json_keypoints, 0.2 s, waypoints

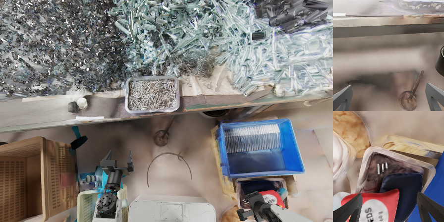R 222 -397 393, -1 0 -100, 93 36 -1, 69. L 435 244 555, 92 0 -40, 2 -100 3, 89. Camera 398 8 1378, 28 4 -96, 4 -100 -3
{"right": {"points": [222.6, -396.5, 513.5, 180.0, -412.6, 393.9, 263.1, -380.5, 393.1]}, "left": {"points": [325.0, 243.1, 603.1, 436.1, 189.0, 556.9, 434.2, 298.3, 553.9]}}

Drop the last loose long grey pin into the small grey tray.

{"right": {"points": [227.6, -393.7, 550.3, 175.2, -414.3, 430.9, 277.7, -374.6, 429.7]}}
